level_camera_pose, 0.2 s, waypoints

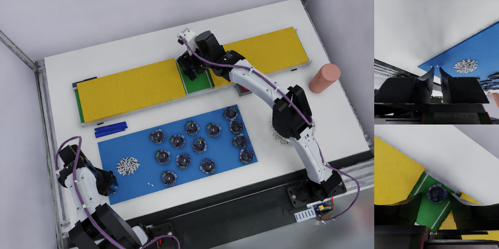R 20 1002 545, -54 70 47, 66 0 75, 77. L -256 1028 92, 1 100 -1, 33 1 94, 15. Camera 1052, 0 96 29, 100 0 0
R505750386446570547566500575077 L436757273501600499533501594015

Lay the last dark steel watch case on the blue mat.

R505750386447570547566500575035 L436758273501600498533501594015
